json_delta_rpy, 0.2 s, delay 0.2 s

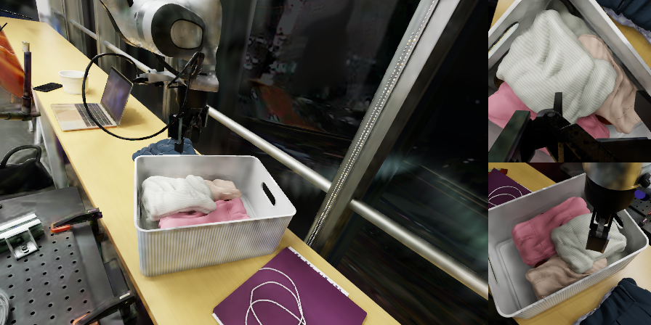R 572 115 232, -1 -2 -100, 85 53 -2, 72. Camera 292 -411 548, 60 63 -49, 78 -58 21

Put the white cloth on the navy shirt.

{"arm": {"position": {"x": -7.3, "y": -17.8, "z": -0.4}, "rotation": {"roll": -0.1, "pitch": 0.0, "yaw": -0.4}}}
